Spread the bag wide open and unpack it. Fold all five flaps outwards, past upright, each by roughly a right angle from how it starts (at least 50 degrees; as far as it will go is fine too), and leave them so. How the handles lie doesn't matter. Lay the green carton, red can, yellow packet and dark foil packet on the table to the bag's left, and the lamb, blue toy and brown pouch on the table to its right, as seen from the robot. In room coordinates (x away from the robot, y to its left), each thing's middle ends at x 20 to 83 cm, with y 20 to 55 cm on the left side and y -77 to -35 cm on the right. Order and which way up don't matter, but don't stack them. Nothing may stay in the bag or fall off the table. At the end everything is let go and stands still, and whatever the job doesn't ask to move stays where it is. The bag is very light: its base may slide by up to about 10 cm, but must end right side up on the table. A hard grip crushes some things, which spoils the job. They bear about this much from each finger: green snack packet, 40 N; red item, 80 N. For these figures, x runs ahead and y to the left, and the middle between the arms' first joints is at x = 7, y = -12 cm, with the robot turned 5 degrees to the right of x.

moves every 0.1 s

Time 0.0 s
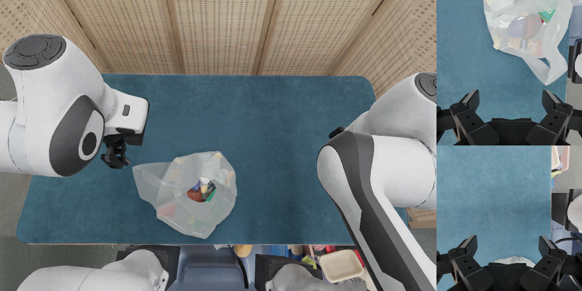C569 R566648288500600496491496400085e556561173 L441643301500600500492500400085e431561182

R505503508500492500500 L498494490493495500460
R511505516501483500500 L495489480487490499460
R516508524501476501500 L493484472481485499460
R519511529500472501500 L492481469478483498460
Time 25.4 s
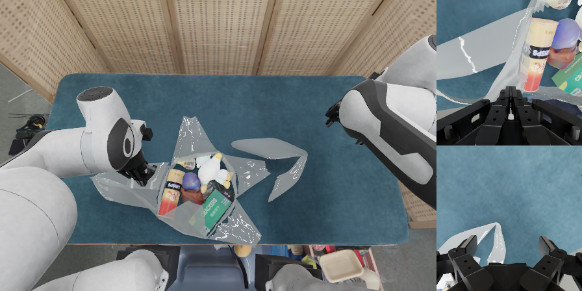C569 R585657317500600499581500442085e565553206 L437686286507593465599488489002e442553213

L476524498501501493499
L481523498501501495499
L486521499501501496499
L488520498501502497499
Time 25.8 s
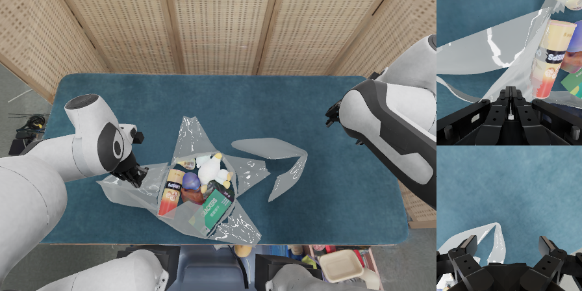C569 R585657317500600499581500442085e565553206 L431692286511593466598484490002e439553220

L489518498501502497499
L490516497501502497499
L491513498501502497499
L492511497501502498499
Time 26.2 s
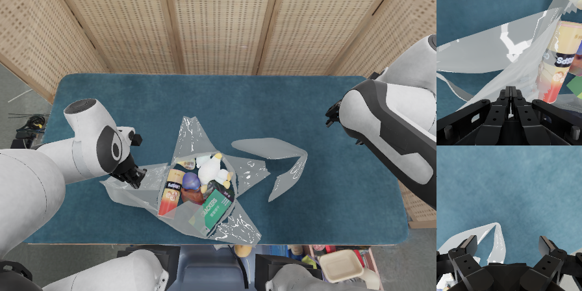C569 R585657317500600499581500442085e565553206 L429697286512593466598483489002e437553225

L492510498
L492510498
L493509497501501498499
L494507497
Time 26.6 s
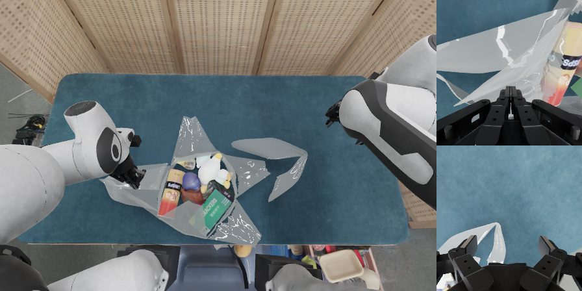C569 R585657317500600499581500442085e565553206 L428699286512593466598483489002e436553227

L495504497
L496502497
L497501498
L497501498501502498499
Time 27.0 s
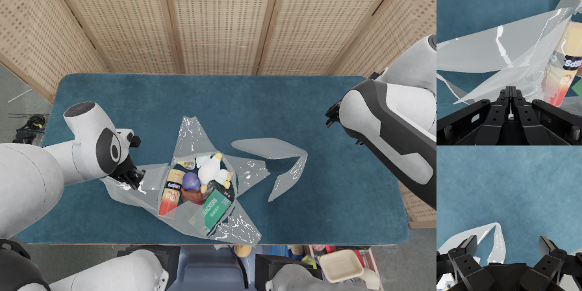C569 R585657317500600499581500442085e565553206 L427700286513593466598483489002e436553228

L497501498
L497501498
L499501498
hold
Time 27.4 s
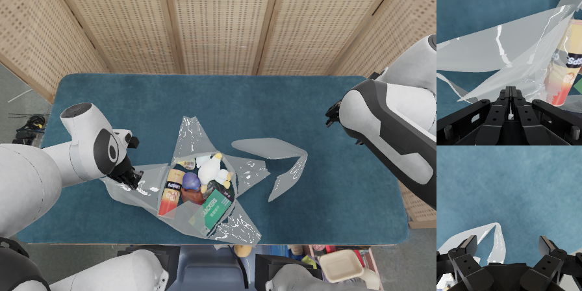C569 R585657317500600499581500442085e565553206 L426700285513593466597481488002e435553228

L502500499
L503499500
L503499501
L503499501
L502499501
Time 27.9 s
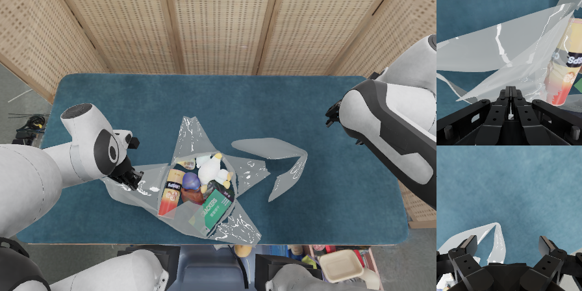C569 R585657317500600499581500442085e565553206 L426700285513593466597481487002e435553228

L502499501
hold
hold
hold
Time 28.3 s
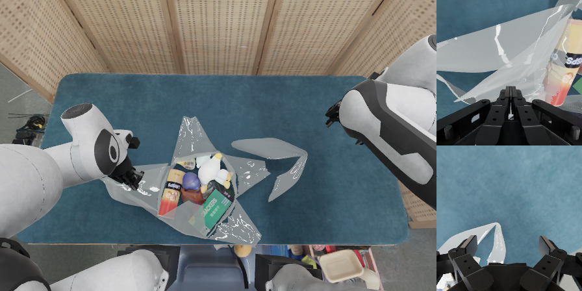C569 R585657317500600499581500442085e565553206 L427700285514593466597481488002e436553228

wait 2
L513492500501503501499
L526486500501506502499
L538480499501509503499
L545477496501511504499
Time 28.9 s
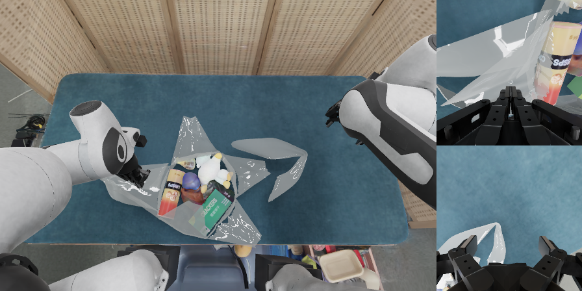C569 R585657317500600499581500442085e565553206 L433698287511594467597482481002e438553225

L547475494500511504499
L546475492500510505499
L546477492501510504499
L547480493502509504499
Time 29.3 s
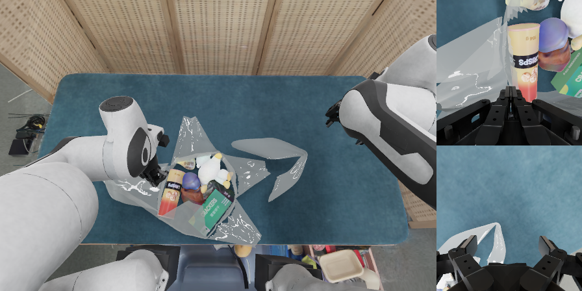C569 R585657317500600499581500442085e565553206 L447692287504595469594485469002e443553217

L547482494503509503499
L548485494505509503499
L549488495506508502499
L549490495507508501499
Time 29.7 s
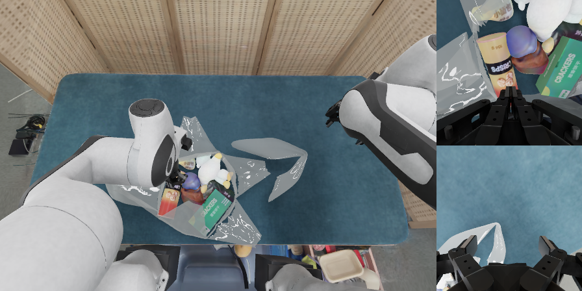C569 R585657317500600499581500442085e565553206 L461688286500597474591489459002e445554209

L550492497509508501499
L550494498510508501499
L550495498510508501499
L548499490507507502499
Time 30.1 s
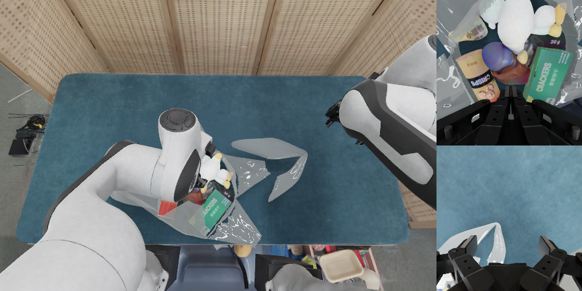C569 R585657317500600499581500442085e565553206 L474687285497598482587493450002e446554205

L546503481504505502499
L536504481501503502499
L526505481499501502499
L518506483497500502499
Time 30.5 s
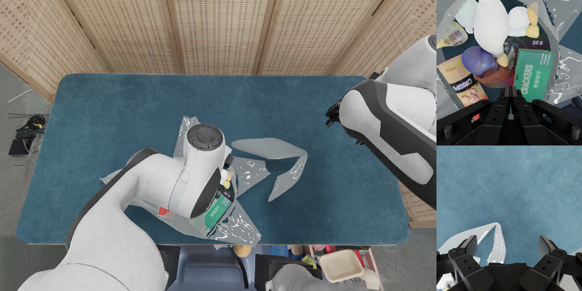C569 R585657317500600499581500442085e565553206 L484688280494599486583498445002e447555202

L505492470491499506499
L496479455485499510499
L490475447482499513499
L487474448483500515499
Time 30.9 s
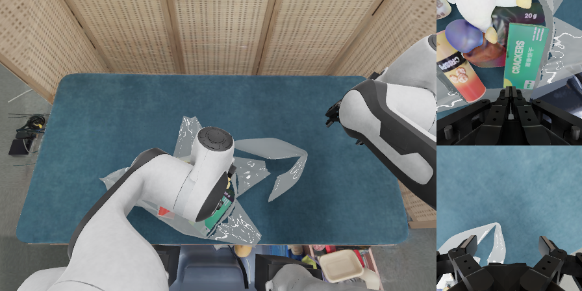C569 R585657317500600499581500442085e565553206 L483687270487596474584497445002e446555200

L488478457486500514499
L485487459487500516499
L482494458487501518499
L484497464488501517499
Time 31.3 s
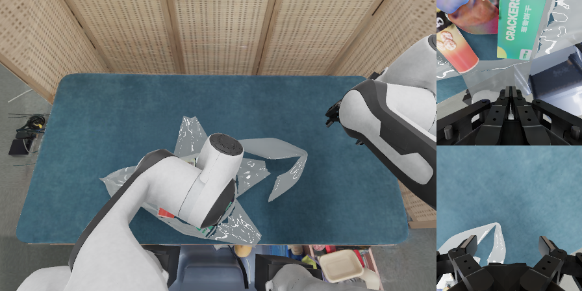C569 R585657317500600499581500442085e565553206 L478683255475588460584500446002e446556197

L484503462489502519499
L483507461489503522499
L486508466491503520499
L486514467495504517499
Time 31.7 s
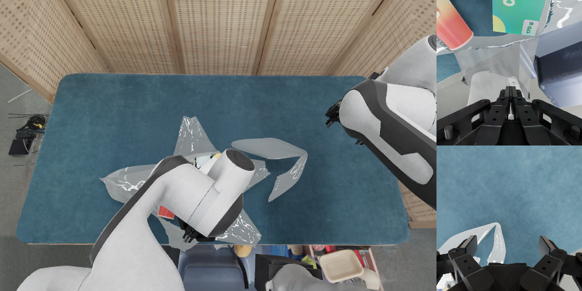C569 R585657317500600499581500442085e565553206 L474685244460579453582508444002e448556200

L486519467500504515499
L484523466503505514499
L484528469506505512499
L485531473508505510499
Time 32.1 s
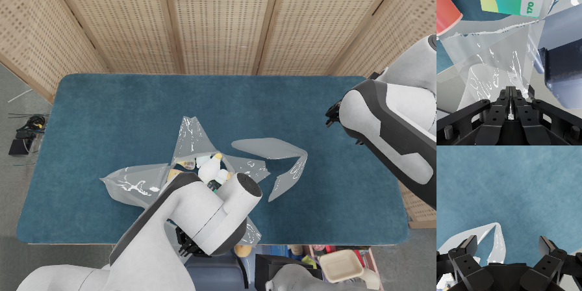C569 R585657317500600499581500442085e565553206 L470692235450575456579518441002e449555203

L496517494506503502540
L507502514503501495540
L517489530501499489540
L523484540500499485540
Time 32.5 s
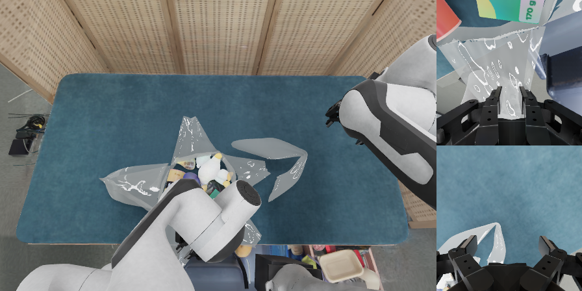C569 R585657317500600499581500442085e565553206 L471694237453578459579517441028e449555204

L526482544499500484540
L526483545499500483540
L527489544502501485540
L528495544504502487534
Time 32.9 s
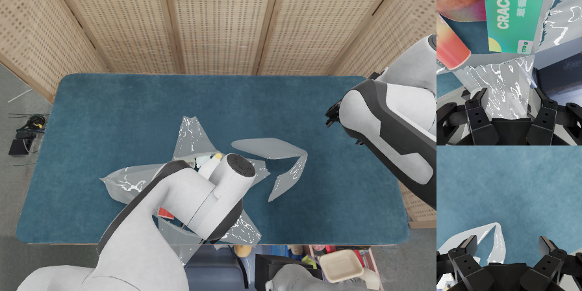C569 R585657317500600499581500442085e565553206 L478691250466586461581505441065e448555204

L529499542506503489524
L522501529503503493515
L519504525503503494506
L517507523502504495500
